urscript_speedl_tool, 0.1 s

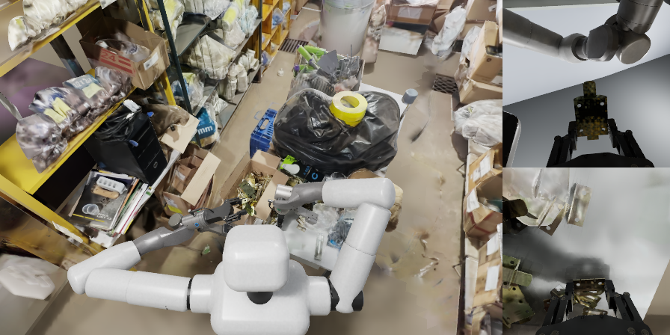R 107 1160 496, -2 100 0, -26 -1 -97, 39. L -40 867 428, 91 -42 8, -1 17 98, 40. Camera 1185, -1 83 56, 100 1 0

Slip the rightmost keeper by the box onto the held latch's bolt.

speedl(in_tool([-0.005, -0.003, -0.027, 0.04, -0.02, 0.00]), a=5) # right
rq_move(255) # right
speedl(in_tool([0.000, 0.000, 0.000, 0.00, 0.00, 0.00]), a=5) # left
rq_move(255) # left
